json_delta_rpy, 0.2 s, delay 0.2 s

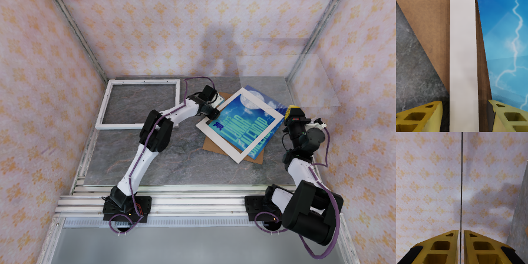R 340 -385 249, 100 1 7, 7 1 -100, 2. L 484 -88 19, 38 -42 -83, -74 -68 1, 38. Camera -112 3 852, 49 0 -87, 0 -100 0

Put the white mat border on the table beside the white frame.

{"right": {"grip": 0.00}, "left": {"position": {"x": 0.1, "y": 0.6, "z": -0.7}, "grip": 0.42}}
